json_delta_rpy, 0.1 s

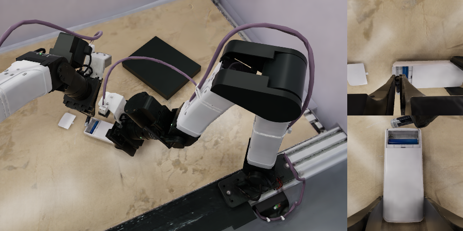R 263 -32 20, 59 59 -55, 72 -69 1, 54. L 349 21 62, 25 -23 -94, -69 -73 0, 9. Camera -133 -23 731, 48 -20 -86, -41 -91 -1

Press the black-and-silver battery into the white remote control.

{"right": {"grip": 0.13}, "left": {"position": {"x": 0.1, "y": -0.5, "z": -4.7}, "rotation": {"roll": -0.2, "pitch": -0.2, "yaw": -0.5}, "grip": 0.00}}
